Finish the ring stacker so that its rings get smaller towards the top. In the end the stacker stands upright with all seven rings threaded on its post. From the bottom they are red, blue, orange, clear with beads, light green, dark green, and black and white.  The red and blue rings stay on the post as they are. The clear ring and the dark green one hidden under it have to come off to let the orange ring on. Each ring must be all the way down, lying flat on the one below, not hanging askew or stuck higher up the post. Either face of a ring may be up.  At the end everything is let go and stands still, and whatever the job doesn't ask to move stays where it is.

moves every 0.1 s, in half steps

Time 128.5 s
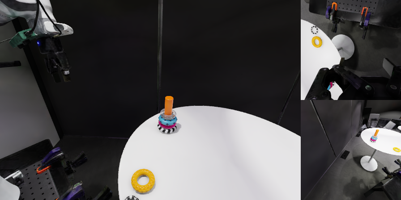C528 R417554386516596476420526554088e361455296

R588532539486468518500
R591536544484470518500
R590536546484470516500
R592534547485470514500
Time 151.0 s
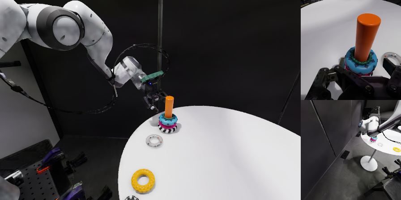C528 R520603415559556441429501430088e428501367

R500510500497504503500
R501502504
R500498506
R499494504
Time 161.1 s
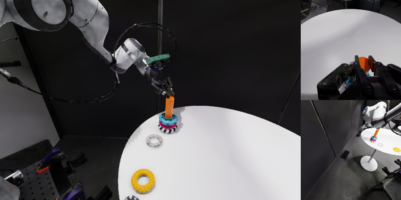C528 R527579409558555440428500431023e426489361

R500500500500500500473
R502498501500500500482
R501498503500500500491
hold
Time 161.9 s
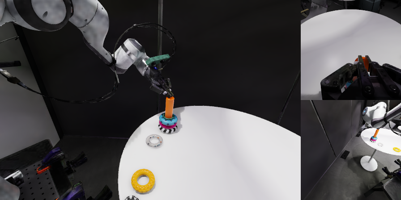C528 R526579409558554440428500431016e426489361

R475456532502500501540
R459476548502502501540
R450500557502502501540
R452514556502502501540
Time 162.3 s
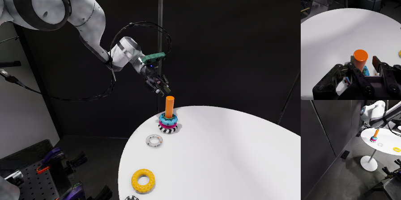C528 R520578414559555440429499429051e424489362

R462540551502504501540
R475560544503506499532
R483570539504506499523
R501576523504506499515
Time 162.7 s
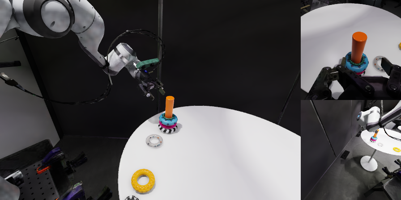C528 R514588419559555440429499429085e423494366

R515570513504506499506
R525560506504506499500
R532548506507504498500
R530526510507502498500
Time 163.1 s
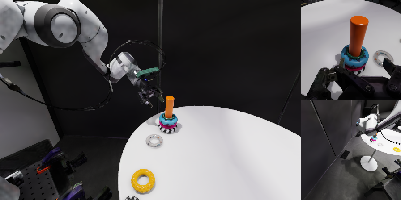C528 R513598418557554438428497431087e425500369

R535516509507502498500
R537508508508500496500
R538508506509500497500
R538508506509500497500
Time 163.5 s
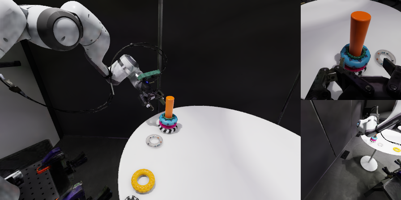C528 R515601416556555438427497431087e426501369

R537508504507500498500
R535506503507500498500
R534506505508498496500
R534506507508498496500
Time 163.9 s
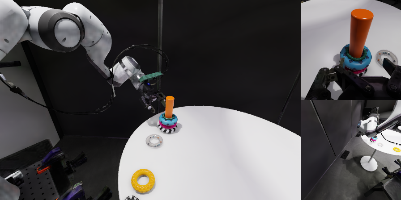C528 R516603415556555438427497432087e427502369

R530500510508498496500
R528496511506498496500
R525494514506498496500
R525492514506498496500
R525492514506498496500
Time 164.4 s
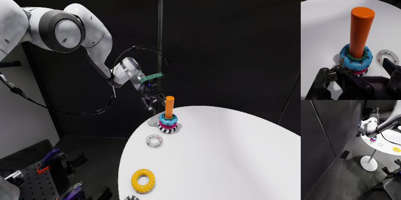C528 R517604414555556438427497432087e428503369

R524492516506498496500
R523492514506498496500
R518494510
R511498506
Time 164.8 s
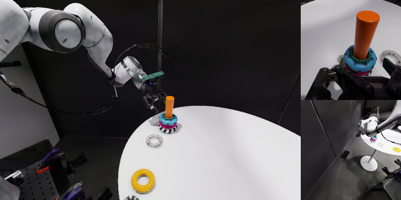C528 R520603416557556440427500431087e428503368

R506502502
hold
hold
hold
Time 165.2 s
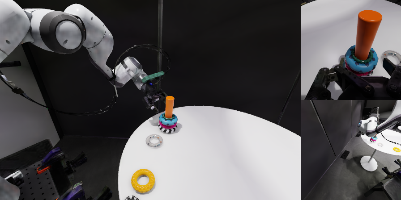C528 R520604416557556440427501431087e428503369

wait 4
R504498493
R509500486
R516506478
R521512473
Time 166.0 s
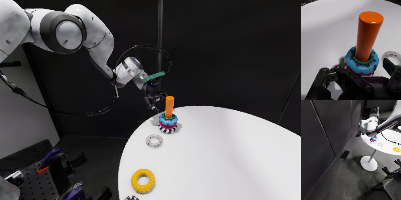C528 R522604415557556440427501432087e429504368

R516512476
R514516475
R509514478
R507514479
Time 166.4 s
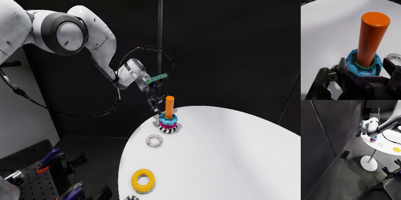C528 R525605413557556440427501432087e430504367

R504512480
R504512480
R504514480
R504514480
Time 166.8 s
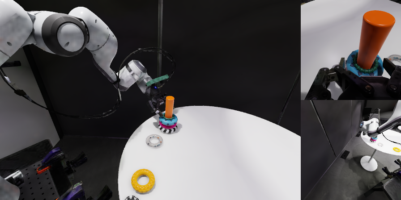C528 R526607411557556440427501432087e431505367

R501512484
R498508487
R497506489
R495502490
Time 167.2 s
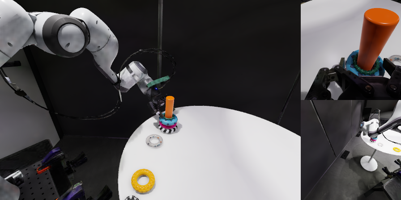C528 R527608410557556440427501432087e432505367

R495502490
R494500492
R496498492
R497496495
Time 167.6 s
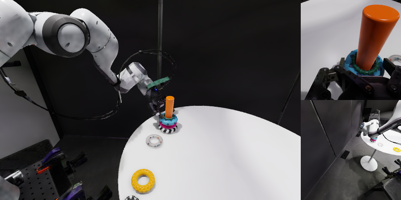C528 R527609409557556440427500431087e432505367

R497492497
R498492499
R498492499
R498494499
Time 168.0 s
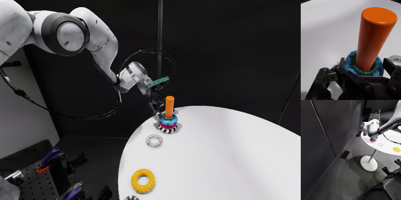C528 R527608409557556440427501431087e432505367

hold
hold
hold
hold
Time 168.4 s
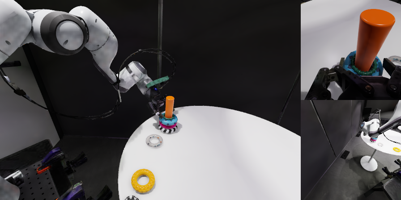C528 R526608409557556440427500431087e431504366

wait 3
R502504501
R502508501
R502508501500500500460
R500508500500500500460
R500508500500500500460
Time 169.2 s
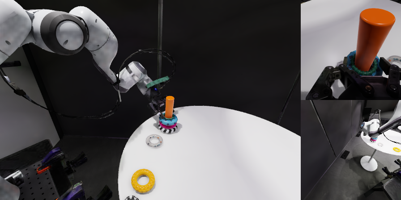C528 R526608409557556440427501431070e431504366

R502506501500500500460
R502506501500500500460
R500506500499500502460
R502506501499500502460
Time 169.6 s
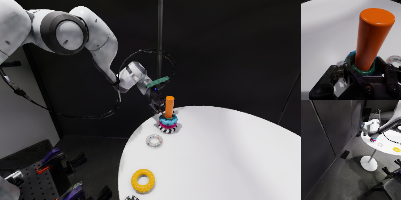C528 R526608409557556440427501431062e431504366

R502506501499500502460
R502506501
R499506502
R499506502
R499506502
R499506502
R499506502
R499506502
R499506502
R499506502
R499506502
R499506502
R499506502
R499496502
R500488500
R500478500
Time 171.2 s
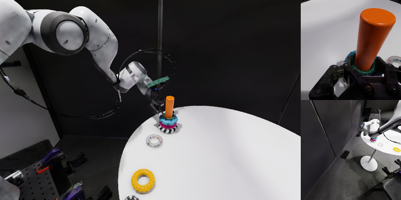C528 R526608409557556440428500431062e431504366

R498470499
R498470499
R498470499
R498470499
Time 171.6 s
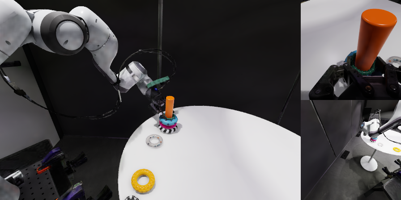C528 R527608409557556440428500431062e431504366

R498470499
R496472499
R495478496
R493488496
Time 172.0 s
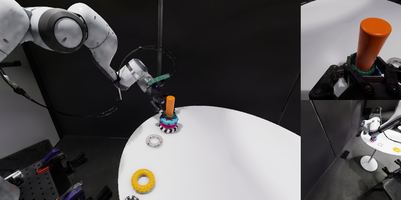C528 R527605410557557441428501431062e431502366

R492496493
R490502491
R492504491
R494502494
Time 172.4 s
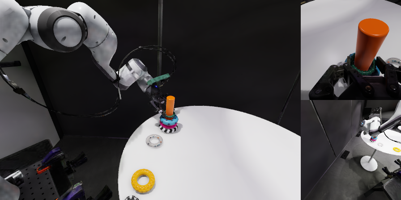C528 R527605409557557440428500431062e431502366

R497498497
hold
hold
hold
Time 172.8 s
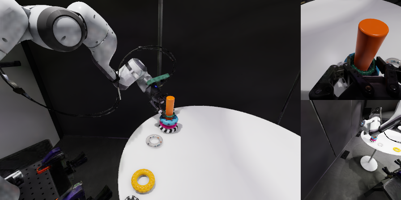C528 R526604409557557440428499431062e431501366

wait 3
R500490500
R501478498
R503456499
R501440498
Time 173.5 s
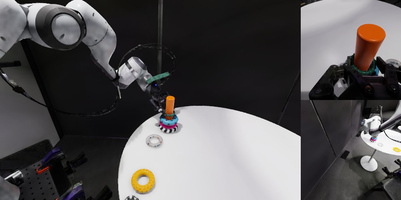C528 R527601409557556440427500432062e430500365

R501428498
R499424496
R497426495
R497428495
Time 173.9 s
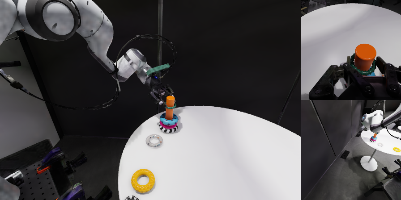C528 R527590409558555440427502432062e429494363

R497430495
R497432495
R501440498
R502446501
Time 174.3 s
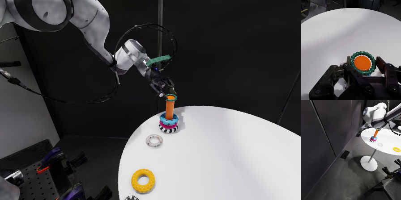C528 R527579408558555440427502432062e427489361

R502466501
R501484503
hold
R501506503
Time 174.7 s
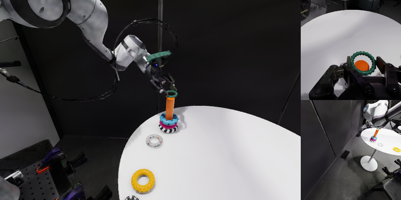C528 R527575408558555440427502432062e426487360

R501506503
R501506503
R503504503
R503504503
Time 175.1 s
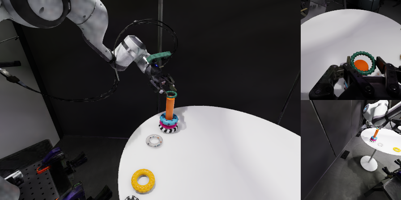C528 R527576408557556440427500431062e426487360

R503502505
R504502506
R504502506
R504500506
R504500506
R504500506
R504502506
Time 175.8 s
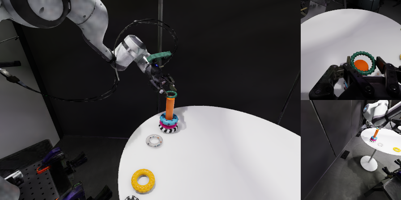C528 R527576408557556440427500431062e426487360

R503502503
R503504503
R503504503
R501504503
R501504503
R501504503
R501504503
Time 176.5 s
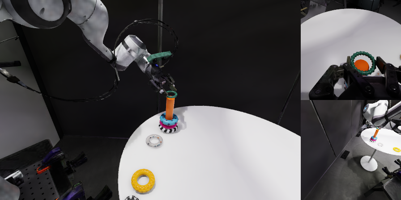C528 R527576408557556440427500431062e426487360

hold
hold
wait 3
R505488478
R509476459
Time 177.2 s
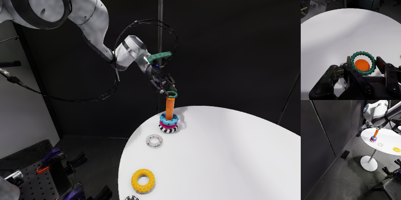C528 R528576408557556440427500431062e427487359

R516474432
R517472409
R509474406
R505488401
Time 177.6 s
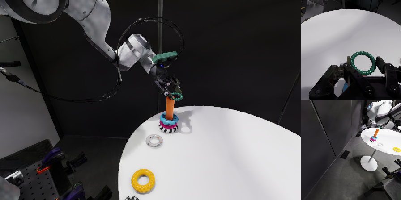C528 R532575399555558440426500433062e428484355

R502502398497496497490
R502512398497494497490
R502528398497494495490
R503536400498496493490
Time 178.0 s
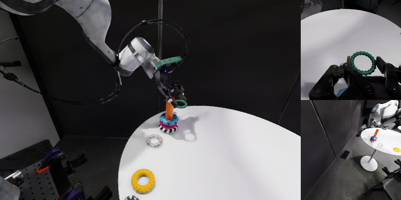C528 R535579387555558440426499432062e428480350

R500540403498496493490
R499548411498496493490
R498552417500496494490
R498554422500496494490
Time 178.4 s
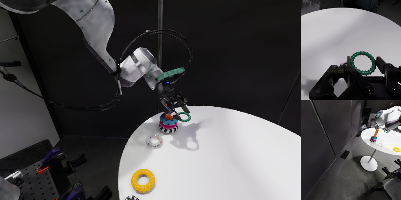C528 R537588375555558440427499432062e430480348

R501560427499498496490
R504566430
R504572436499498496490
R507578441498496493490
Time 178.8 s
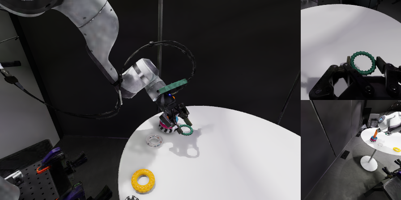C528 R538598366555558440427499432062e433482346

R505584445498496493490
R506584449499496496490
R504584457
R505578466
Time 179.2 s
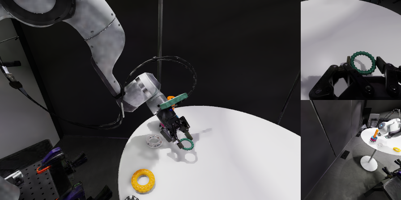C528 R538611360555558440427498432062e438487347

R506566475500498494490
R507544484498498493490
R511536493498498493490
R513530500500496494490
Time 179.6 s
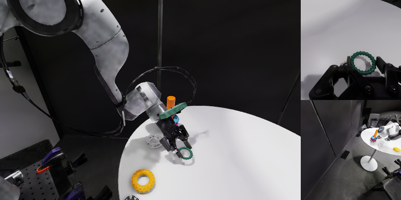C528 R538620357554558439426498432062e440492349

R512526502500496494490
R510524501500496494490
R511516499498496493490
R511514499498496493490
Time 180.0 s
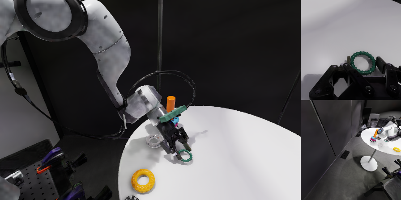C528 R538624358554558440427498432062e441495349

R511512499498496493490
R509514499500498494490
R509514499500498494490
R509512499500496494490
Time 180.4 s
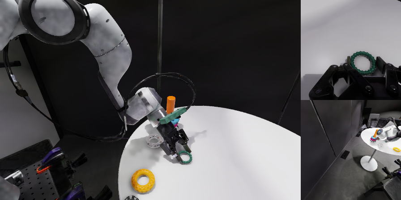C528 R538626358554558440426498432062e442496350

R509508499498496493490
R508504496498496493490
R508502496498496493526
R508500496498496493526
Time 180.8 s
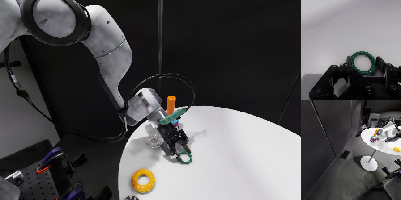C528 R538627358555558440426499432065e442497350

R508500496498496493526
R508500496498496493519
R505500497499498496510
hold
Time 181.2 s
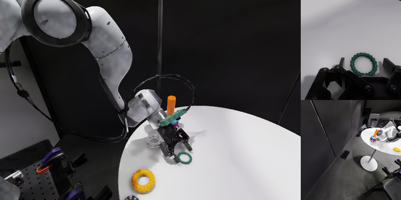C528 R539627357556557440427500431088e443498350

hold
R499496502
hold
hold
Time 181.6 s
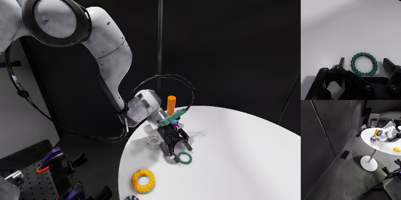C528 R539627358557556440427500431088e442497351

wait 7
R494484504
R489470509
R472456516
R451446520
R421450516
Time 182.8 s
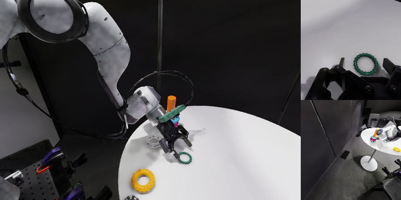C528 R538623361558557442429502430088e440495351

R396456510
R392464501497504503500
R384470494496506501500
R382474487496506501500
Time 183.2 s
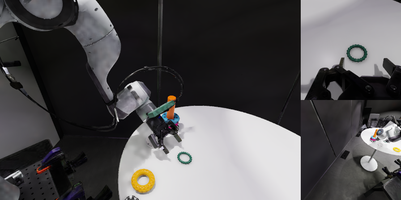C528 R526620364559557443430502429088e435488352

R381478484496508501500
R380480482494506500500
R378482479494506500500
R381482478494506500500
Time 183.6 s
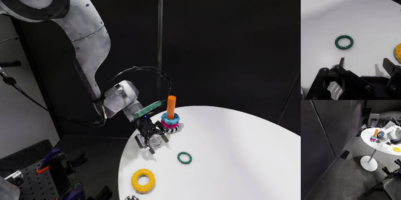C528 R512621364559558443430502429088e430483352

R383484472496506501500
R385486467496508499500
R390486464496506499500
R396490451494506498500
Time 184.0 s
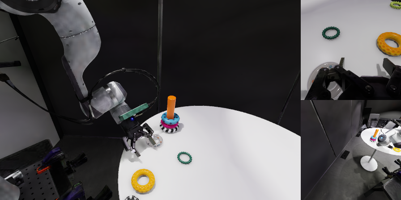C528 R497623362558558443429501429088e426480352

R401492442494506498500
R409494437494506498500
R441494422495504496500
R473492414495502496500
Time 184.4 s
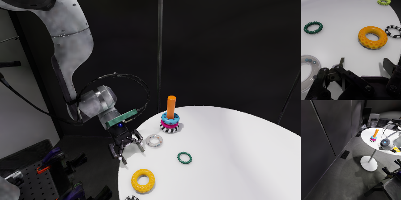C528 R485626354556558441428500431088e424478352

R496492415
R515490423
R522492440
R525492456
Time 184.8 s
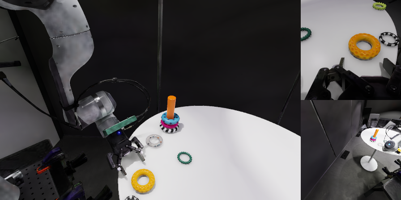C528 R487626343557556440427500431088e425477350

R521490467
R514490477
R510494482
R509498484
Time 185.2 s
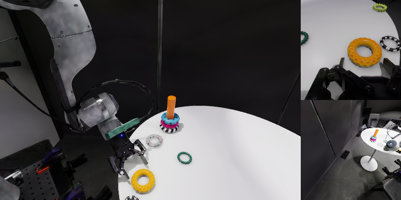C528 R490626340557556440427500431088e426477349

R509500484
R509504484
R510506482
R507508484
